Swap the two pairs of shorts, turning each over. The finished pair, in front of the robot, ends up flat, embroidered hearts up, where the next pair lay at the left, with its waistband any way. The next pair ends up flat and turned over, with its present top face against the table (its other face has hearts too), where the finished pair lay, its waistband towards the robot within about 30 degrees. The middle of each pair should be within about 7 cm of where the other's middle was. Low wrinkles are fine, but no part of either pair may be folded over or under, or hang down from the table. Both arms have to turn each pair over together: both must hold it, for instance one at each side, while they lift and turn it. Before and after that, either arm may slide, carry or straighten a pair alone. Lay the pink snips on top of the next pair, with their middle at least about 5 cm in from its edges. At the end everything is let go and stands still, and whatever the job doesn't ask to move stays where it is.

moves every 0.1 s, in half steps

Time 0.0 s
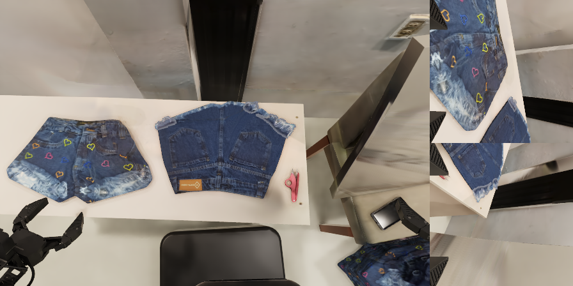C575 R617664269465558574591502542108e605677171 L396700260528558576594501465108e433680150

R492506503500494496500
R485512507501488492500
R471526514501474484493
R458536519502462478493e507478464
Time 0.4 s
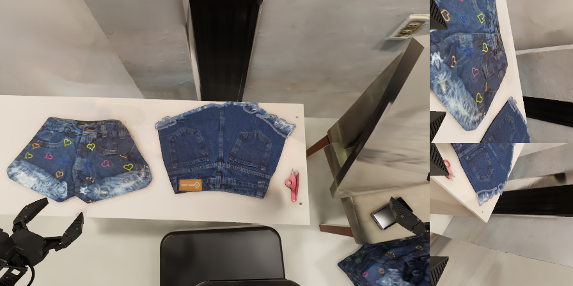C575 R612666271460560570584492554106e605677170 L396700260528558576594501465108e433680150

R444548524502448470487e525462458
R440556523501440462490
R434560527501434460486
R434560529501432458490e573442512
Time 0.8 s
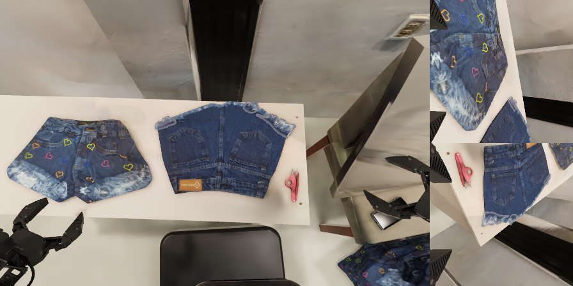C575 R600676278452570553547470583091e613669168 L396700260528558576594501465108e433680150

R436560529501432458487e586432529
R434560525501430458491
R436560527501432458487
R436558529503432456490
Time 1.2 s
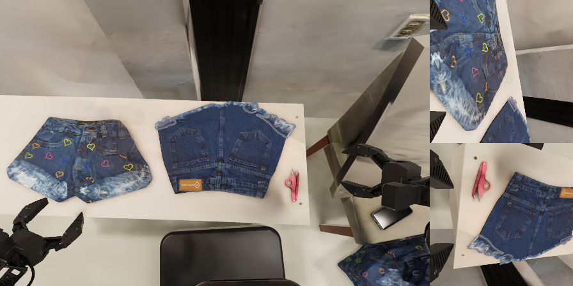C575 R587688284456584531491461592078e629656179 L396700260528558576594501465108e433680150

R438552529505434458487
R438552525503436460491e561400619
R447556514501436462491e550380626
R456562501499434462494
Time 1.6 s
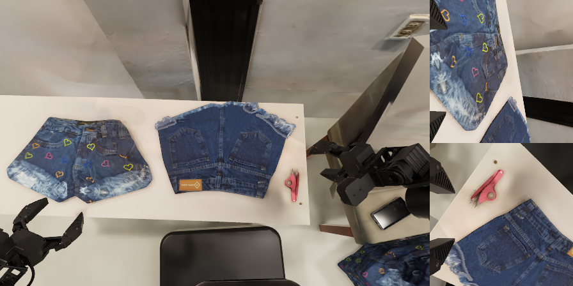C575 R574698288469594517441467574066e639634204 L396700260528558576594501465108e433680150

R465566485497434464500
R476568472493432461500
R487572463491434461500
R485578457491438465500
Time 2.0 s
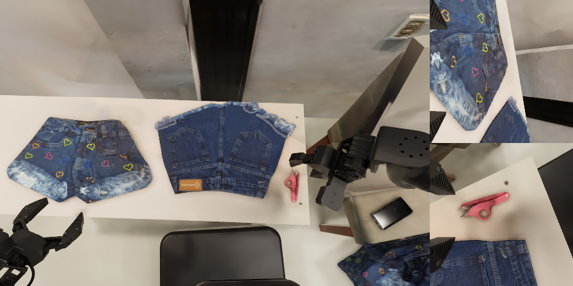C575 R568711284489599505408488537063e632600234 L396700260528558576594501465108e433680150

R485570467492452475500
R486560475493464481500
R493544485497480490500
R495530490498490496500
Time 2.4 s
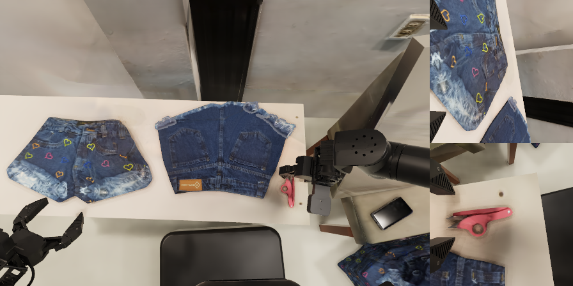C575 R566722280499600500401499516063e621598248 L396700260528558576594501465108e433680150

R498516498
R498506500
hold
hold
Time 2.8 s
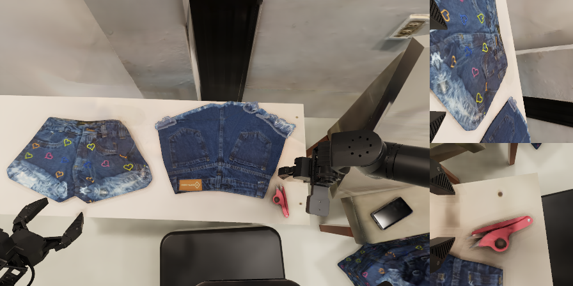C575 R566723280500600500401500515063e621599249 L396700260528558576594501465108e433680150

hold
R500496496504508506500
R499492492507516511500
R498480478514532523500
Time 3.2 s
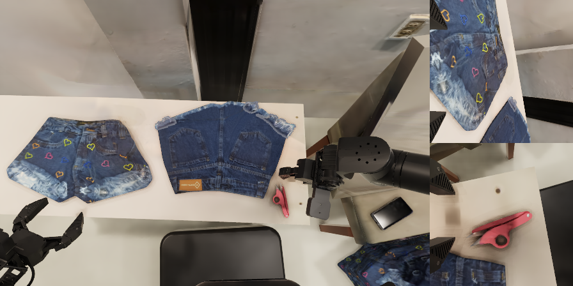C575 R566722279494600505403493524063e626603241 L396700260528558576594501465108e433680150

R496472472519542534500
R493472467515538533500
R486474479514532529500
R476478496512522523500
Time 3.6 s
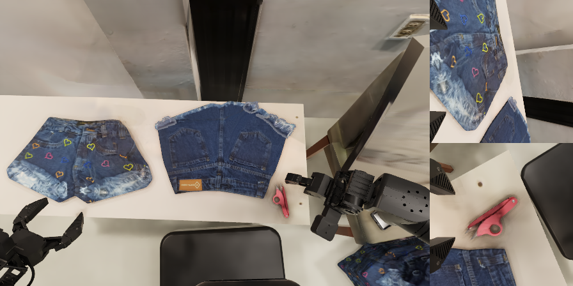C575 R566718274479596518414473543063e641631206 L396700260528558576594501465108e433680150

R487472491520540532500e464634321
R495480484514534523500e465580357
R494484473504538524500
R485472485506548531500
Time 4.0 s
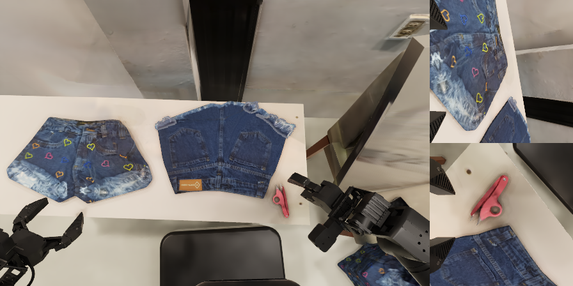C575 R564713272469589534436454561063e635649183 L396700260528558576594501465108e433680150

R462480497482546525500
R445490516461536515500
R429490537456510501500
R429496540450490492500
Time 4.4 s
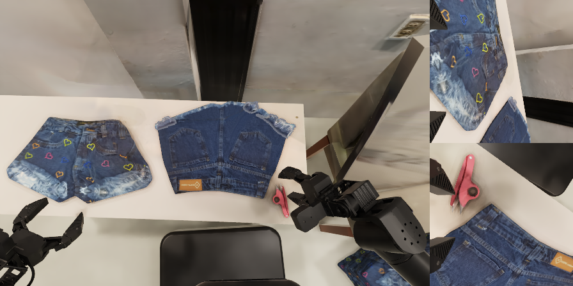C575 R554713273469594515454471584063e632656194 L396700260528558576594501465108e433680150

R455504531465466483500e476520675
R467508515477446480500e473508642
R490512497498426478500
R505518482512418481500
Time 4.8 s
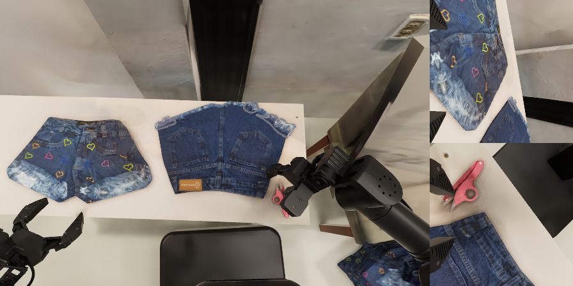C575 R550716272481598494420488559063e628658218 L396700260528558576594501465108e433680150

R512524469516416481500
R513524467515416483500e499478542
R510520471511426485500e497478542
R512518477511436485500
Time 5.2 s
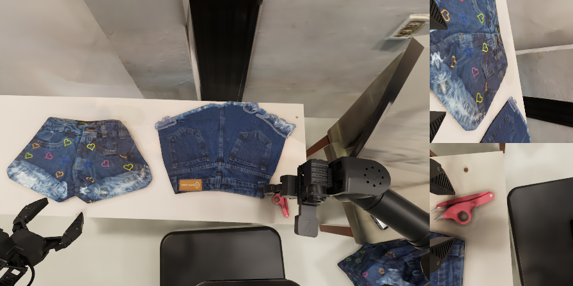C575 R553721265496600497400496505063e628655225 L396700260528558576594501465108e433680150

R505512484509456491500
R499506488504472494500
R500502496502486496500e501484516
Re505482514
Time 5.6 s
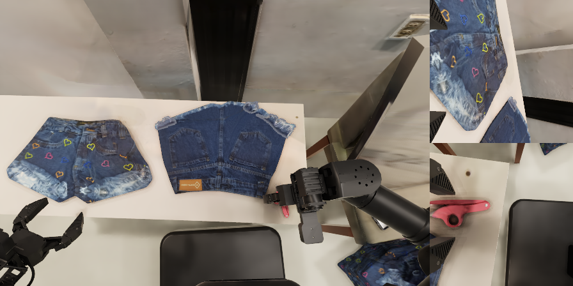C575 R553723263500600499401500487063e627654228 L396700260528558576594501465108e433680150

R504496506
R500496502
hold
hold
hold
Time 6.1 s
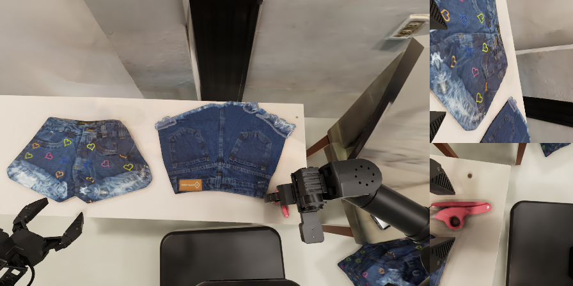C575 R554723263500600500401500487063e627653229 L396700260528558576594501465108e433680150

hold
R498506500
R500512500
R500518500
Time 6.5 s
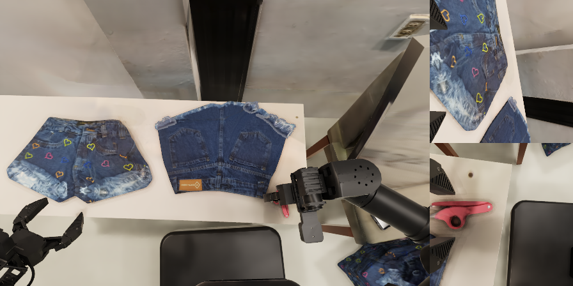C575 R554723264500600501401500487063e627653229 L396700260528558576594501465108e433680150

R500520498e504488506
R500520494e505484508
R506514502
R504510502
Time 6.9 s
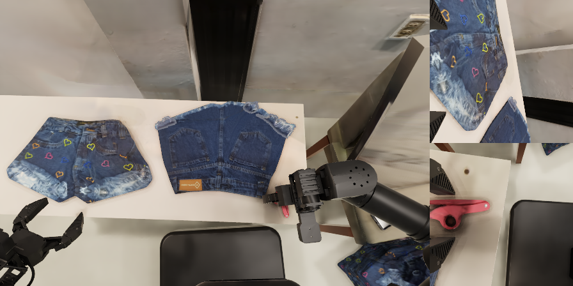C575 R553727263500600500401500487063e628651230 L396700260528558576594501465108e433680150

R502504502
hold
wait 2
R500504502
R500504500
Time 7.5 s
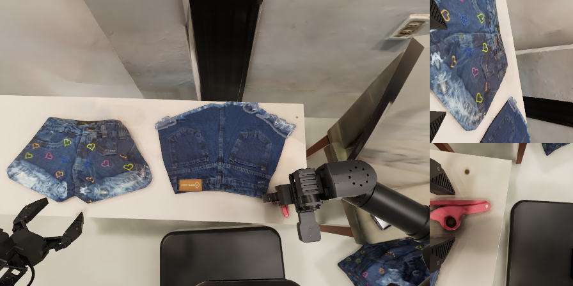C575 R554727263500600500401500487063e627651230 L396700260528558576594501465108e433680150

R500506500
R500506498e504488506
R500506498e504486506
R504504502
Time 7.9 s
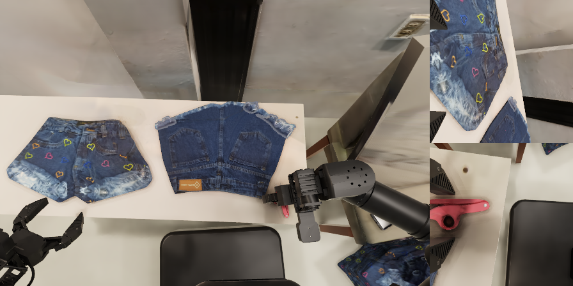C575 R553728263500600500401500486063e628650231 L396700260528558576594501465108e433680150

R502504502
R502506502
R500506502
R500506500
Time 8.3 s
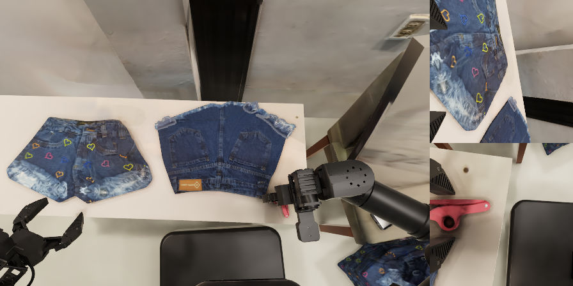C575 R554729264500600500401500487063e628650231 L396700260528558576594501465108e433680150

R500506498e504490504
R500500500
R500500500
hold
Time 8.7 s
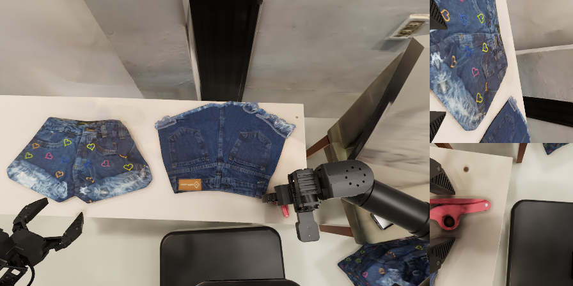C575 R553729264500600500401500486064e628649232 L396700260528558576594501465108e433680150

hold
R500496500
R500490500
R500492500
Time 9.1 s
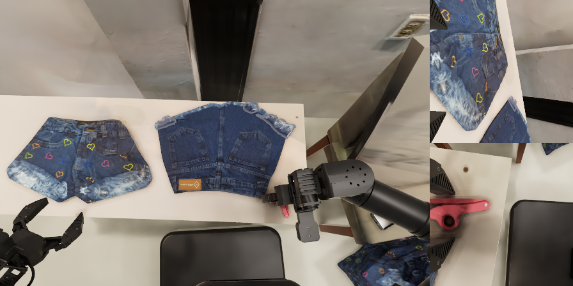C575 R553728263500600500401500486063e628649232 L396700260528558576594501465108e433680150

R500496502
hold
hold
hold
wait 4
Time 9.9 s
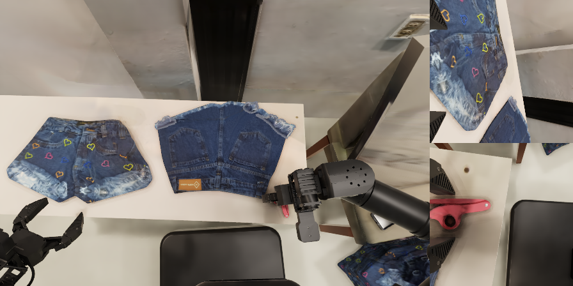C575 R553728263500600500401500487063e628649232 L396700260528558576594501465108e433680150

R500500500500500500460
R500500500500500500460
R500500500500500500460
R502500500500500500464
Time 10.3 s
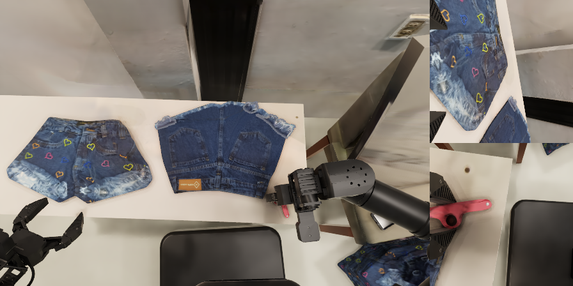C575 R553728264500600500401500487037e628649232 L396700260528558576594501465108e433680150

R502502500500500500464
R502502500500500500464
R502502498
R500500498
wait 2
R500490500
R500480500
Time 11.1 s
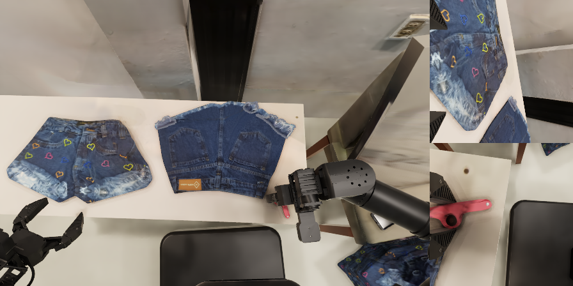C575 R553727263500600500401500486037e628648231 L396700260528558576594501465108e433680150

R504466504502510498490
R505456508506518496490
R511460511509532493490
R515466513511544489490
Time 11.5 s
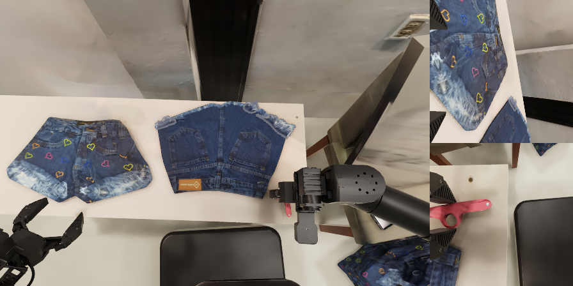C575 R556719266506600504400505506037e631645230 L396700260528558576594501465108e433680150

R520482498509554493490
R519494485506560496490e520482475
R524502470500560504490e527470466
R521504458497558512490
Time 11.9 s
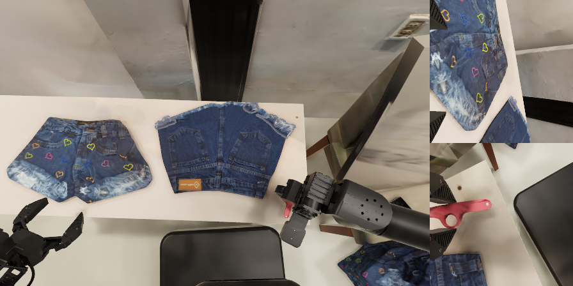C575 R560718263507600505412504548037e635641224 L396700260528558576594501465108e433680150

R525518458495552512490
R519528457495544512490
R515536467495530508490
R510542473494516504490
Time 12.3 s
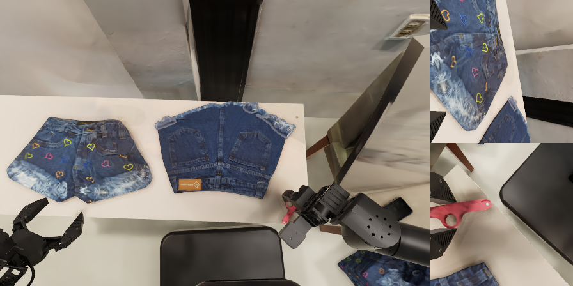C575 R563723258500600502429499570037e639636217 L396700260528558576594501465108e433680150

R505534484496506502490
R503524492
R498512494498500500520
R498506494498500502520
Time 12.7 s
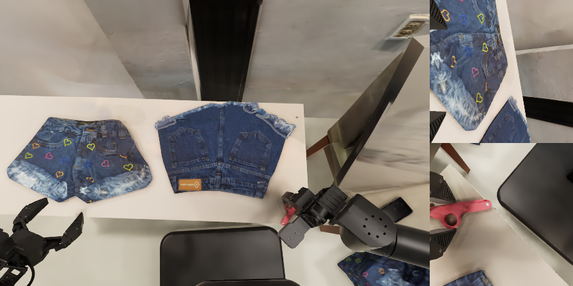C575 R564727257500600501430499571043e638637217 L396700260528558576594501465108e433680150

R498502496500500502518
R502502498500500500508
hold
hold
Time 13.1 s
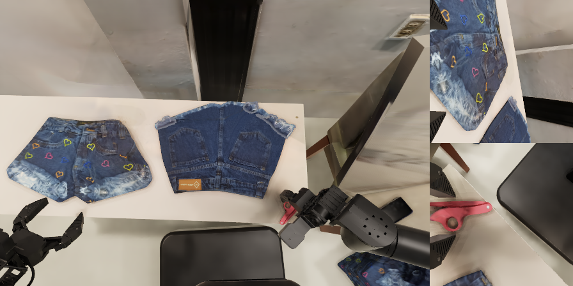C575 R564727256500600501430499571056e639636217 L396700260528558576594501465108e432680150

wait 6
R500486500 L505502514500504500494
R500472502 L510506529500508500494
R500452524502510506500 L519512560498516500480
R500438546501520510500 L526516582498522500483e420496546
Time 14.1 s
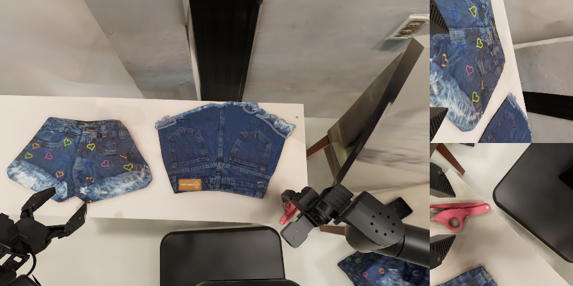C575 R564721257497600498434499575056e639633217 L399702268534559573590501457096e425681156

R504436583505532516493 L536518609498528500467e406496573
R502440606506542523493 L541526620496532500474
R510454627504552522490 L549526622496532502467
R505466635502558524493 L553524617494532506478
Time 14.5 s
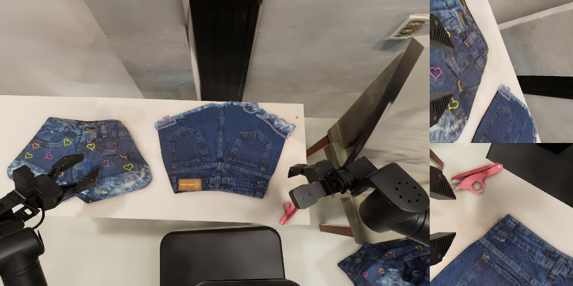C575 R564712277481598502462491592048e639631219 L407707292548562562579500438059e407679175

R495482638499560518493 L570522604485530513479
R489492636493558509500 L583520595480530519488
R473502632486558505500e414612600 L604518580474530526493
R469508636482560499500e388592618 L611518571469528532500
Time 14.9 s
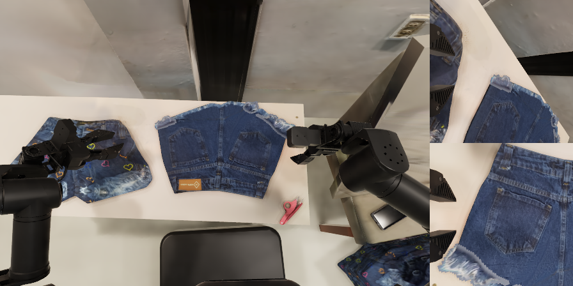C575 R563713303479598503506498600043e627646234 L425712309548578540565499424043e397672202

R460514631480560498500 L619512568469530534500
R464512628480558496500 L619512568469528536500
R473516608484548497500 L617510571469528536500
R479522591488538497500 L619508574469530536500
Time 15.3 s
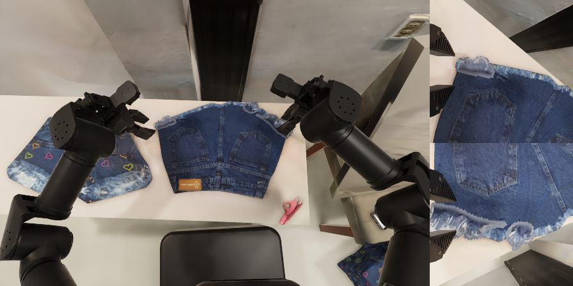C575 R557718326480598497543512590043e604652255 L449715322532594511549493413043e406661237

R489526557492526497500 L603512568473526534500
R491522533496514498500 L589518561475522532500
R497514516498506498500 L561526545482514525500
R497504508 L540528533487508517500
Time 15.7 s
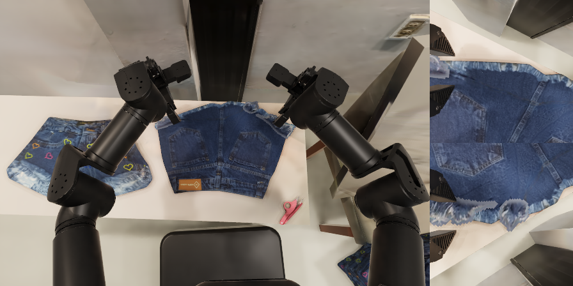C575 R556723331481598495552514585043e595652260 L467720333515599492537487408043e431651260

R500498506 L511526517491502509500e558472527
R500496506 L502520506e519484510
R500496504 L490510505
R500494504
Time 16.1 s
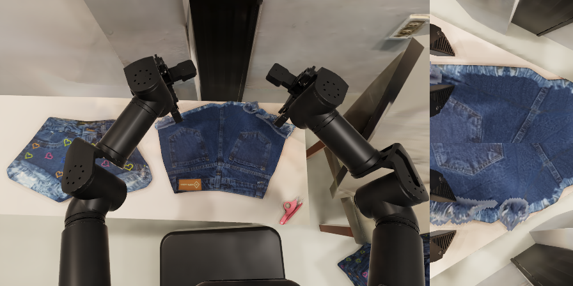C575 R556723331481598495552514585043e594652260 L468723334512599489538486408043e439648263

R500494504
R500496504
hold
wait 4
R500500498
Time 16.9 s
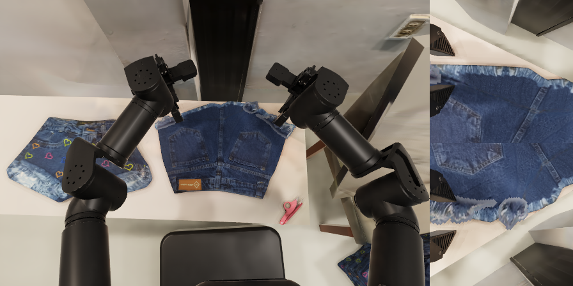C575 R556723332482598496551513585043e594652260 L468723334512599490537486408043e439647263

R502502498 L500502500500502500500
R504504496500502500500 L502502500
R504504494 L502502500500502500500
R503506492 L502504502
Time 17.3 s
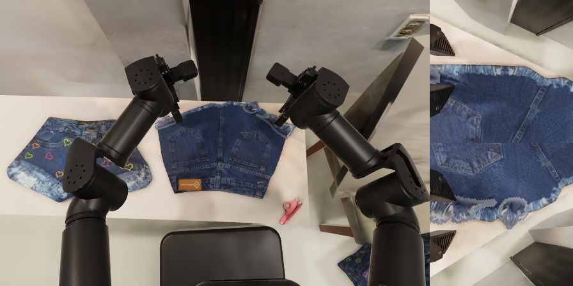C575 R556723332482598496552513585043e595652260 L468724335511599489536486408043e439647263

R505508492500504500500 L500504502500502500500
R505508492 Le496490504
R503508492 L500502500500504500500e496488504
R504506494498502502500 L492502503
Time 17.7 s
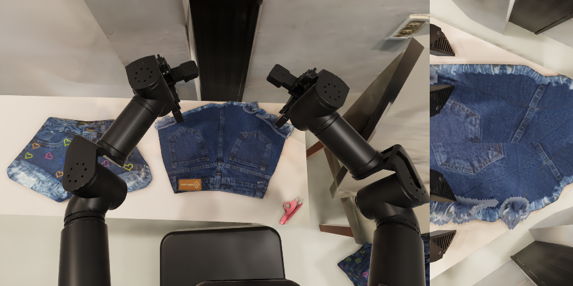C575 R556723331482598497553512584043e595653259 L469724335512599489534486407043e439646264

R505506492 L496504502
R505508492498504500500 L500504502
R503510490 L502504502500504500500
R501508492
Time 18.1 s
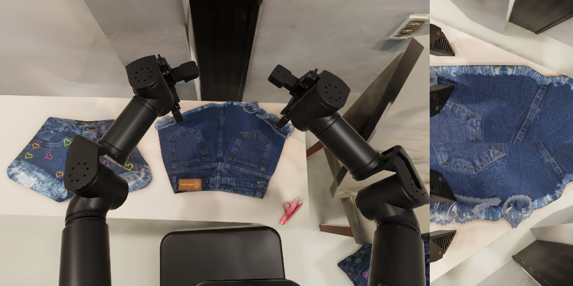C575 R557724330482598497555513583043e596653259 L469725335511599489533486407043e440646264

R500508494 L500504500
R502508496 L500504500
R502508496 L500506500
R500510496 L500506500
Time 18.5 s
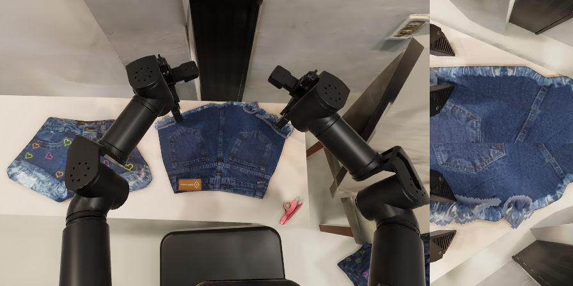C575 R557724330482598497555513583043e596653259 L468725335511599489533486407043e441646264

R500510496 L502508498
R500510496 L502508498
R500510496 L500508496
R498512496 L500508498e496494502
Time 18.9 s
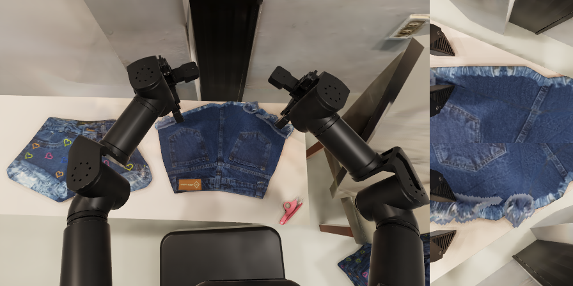C575 R558725330482598497555513583043e596654258 L469726335511599489533486407043e441646264

R498512496 L500508498
R500500500 L500500500500500500500
R500500500 L500500500
hold
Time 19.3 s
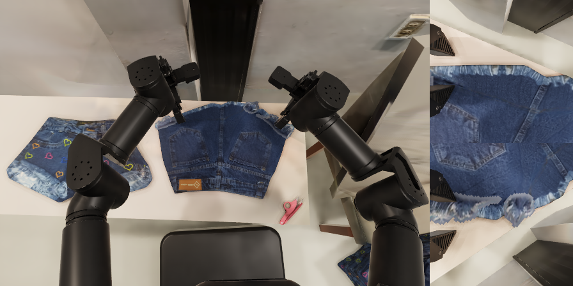C575 R558726330482598497555513583043e595654259 L470727335512599489533486407043e441645264

hold
R498500500 L498500500
R498498500 L498498500
R498498500502500500460 L498498500500500500460
R498498498502500500460 L500498500500500502460
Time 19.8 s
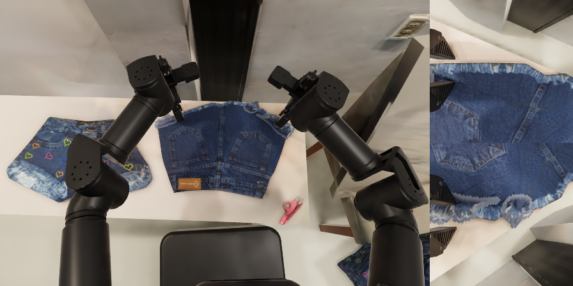C575 R557725331482598497554512583023e595654259 L470726335512599489533486407024e441645264

R502502496500500500468 L498500502500500502468
R506506496498500500487 L498506496500500502486
R504506496498500500490 L498506496500500500492
R504506496498500500490 L498506496500502500492
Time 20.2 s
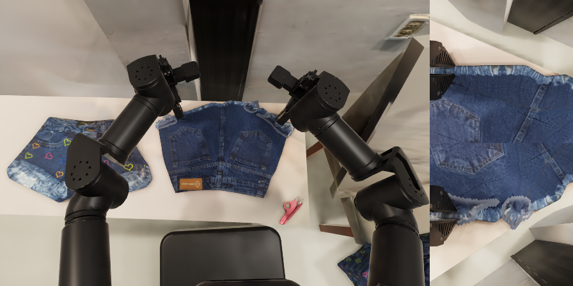C575 R557725331481598497554512583011e595654259 L470726336512599490533486407009e441645264

R504504496498500498490 L498504498498500500492
R502504496
hold
hold
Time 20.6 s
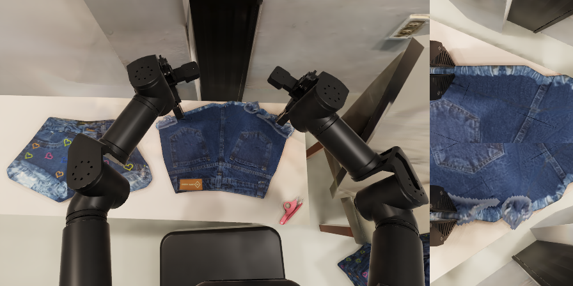C575 R557725330482598497554513583011e596654258 L470726335512599489533485407009e440645264

hold
R502492500508500505490 L498492500506500498492
R504484502515498507490 L498482500512502495492
R506466502527496514490 L500460500525504488492
R508450505539494519490 L502442500535504485492
